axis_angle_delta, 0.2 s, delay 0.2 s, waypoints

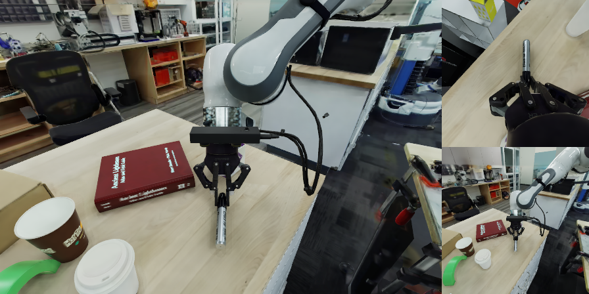R 583 240 29, -22 42 -88, 89 45 0, 22. Camera 420 530 408, 41 -72 -56, -88 -48 -2

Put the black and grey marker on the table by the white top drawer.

position: 0.4 -0.2 -0.9; rotation: -0.76 -0.62 -0.21 1.9; gripper: 0.0
